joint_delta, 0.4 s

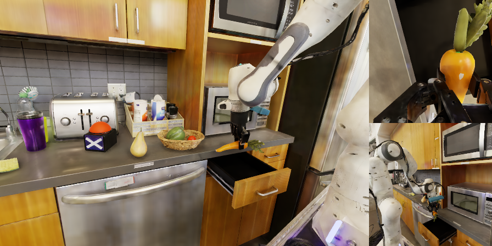R joints -10 -10 7 -155 -16 144 -53, 397 -46 195, -1 -16 -99, -89 45 -6, 35. Camera -36 607 500, 76 -59 -28, -60 -80 4

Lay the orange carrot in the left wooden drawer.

R451630436460499669464466
